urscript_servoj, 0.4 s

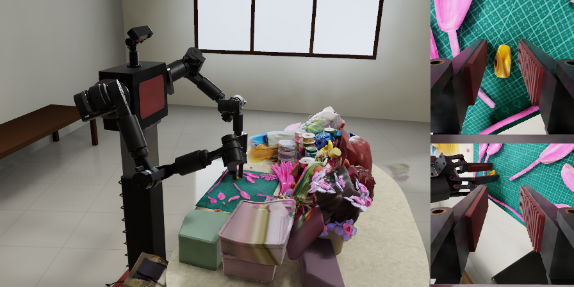R joints -64 84 110 -89 68 108 17, 438 -58 155, -17 75 -64, 13 -63 -77, 31. L joints 35 80 -39 -89 -53 99 -48, 388 156 19, 1 -1 -100, -55 -84 0, 30. Camera 939 -1677 888, -32 88 -34, 94 34 0
servoj([-1.1227, 1.4641, 1.9148, -1.5532, 1.1871, 1.8774, 0.3005]) # right
rq_move(164) # right
servoj([0.6075, 1.3974, -0.6858, -1.5529, -0.9210, 1.7248, -0.8457]) # left
rq_move(167) # left

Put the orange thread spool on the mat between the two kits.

rq_move(157) # right
servoj([0.5977, 1.3926, -0.6976, -1.5702, -0.9336, 1.7494, -0.8535]) # left
rq_move(161) # left
